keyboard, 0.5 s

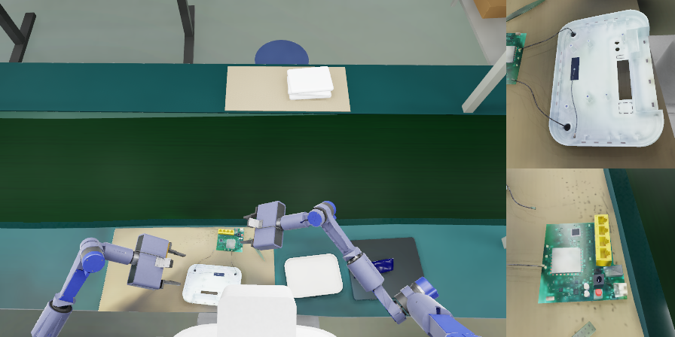R -40 1232 403, -76 65 9, 12 1 99, 82. L -250 1184 258, 74 67 -7, -9 0 -100, 82. Camera 1351, -1 89 46, 100 1 0

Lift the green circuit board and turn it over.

R> a54 f66 w19 q1 j1
